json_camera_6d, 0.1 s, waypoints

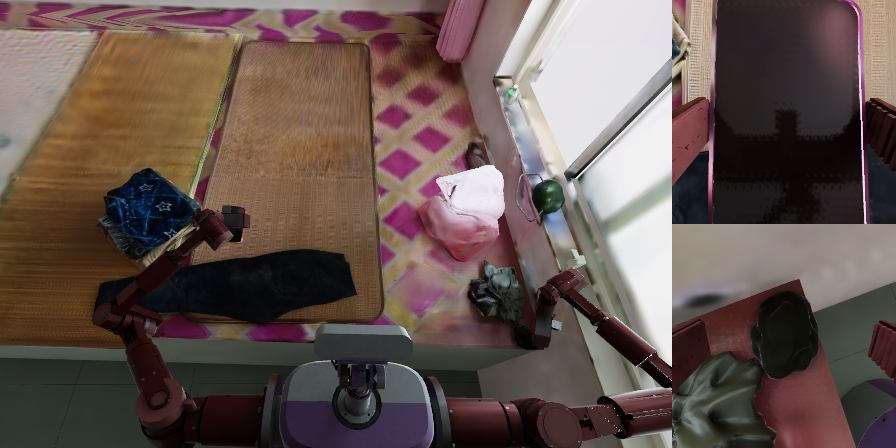R 697 365 1188, 34 58 74, -35 81 -47, 92. L -372 -4 1241, -3 5 100, 100 1 3, 83. Camera 1310, 2 -50 -87
{"right": {"position": [0.697, 0.365, 1.188], "rotation": [0.875, 0.100, -0.474, -0.349, 0.808, -0.475], "gripper": 0.092}, "left": {"position": [-0.372, -0.004, 1.241], "rotation": [0.007, -0.999, 0.053, 1.000, 0.009, 0.030], "gripper": 0.083}}

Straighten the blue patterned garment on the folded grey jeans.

{"right": {"position": [0.697, 0.366, 1.188], "rotation": [0.879, 0.099, -0.467, -0.343, 0.812, -0.473], "gripper": 0.092}, "left": {"position": [-0.456, -0.033, 1.246], "rotation": [-0.039, -0.998, 0.045, 0.998, -0.036, 0.050], "gripper": 0.042}}
